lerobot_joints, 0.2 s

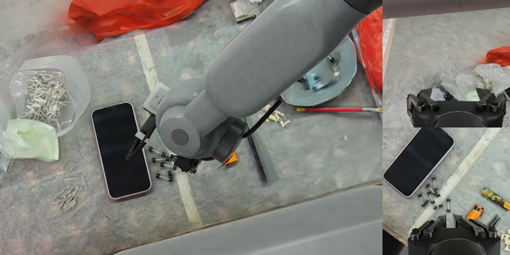R joints 35 73 -112 117 142 -16 40, 262 -71 45, -1 0 -100, 66 -75 0, 16. L joints 117 -70 -71 -136 -24 34 31, 291 331 220, 77 -21 -60, -25 -97 2, 89. Camera 110 -20 1092, 19 -5 -98, -26 -97 0
{"right_j1.pos": 35.1, "right_j2.pos": 72.9, "right_j3.pos": -112.3, "right_j4.pos": 116.5, "right_j5.pos": 141.6, "right_j6.pos": -15.6, "right_j7.pos": 40.4, "right_grip.pos": 18, "left_j1.pos": 116.8, "left_j2.pos": -69.8, "left_j3.pos": -71.3, "left_j4.pos": -135.9, "left_j5.pos": -23.9, "left_j6.pos": 34.3, "left_j7.pos": 31.0, "left_grip.pos": 100}

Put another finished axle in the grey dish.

{"right_j1.pos": 34.0, "right_j2.pos": 73.2, "right_j3.pos": -112.4, "right_j4.pos": 115.7, "right_j5.pos": 141.1, "right_j6.pos": -15.5, "right_j7.pos": 40.4, "right_grip.pos": 18, "left_j1.pos": 116.8, "left_j2.pos": -69.8, "left_j3.pos": -71.3, "left_j4.pos": -135.9, "left_j5.pos": -23.9, "left_j6.pos": 34.3, "left_j7.pos": 31.0, "left_grip.pos": 100}
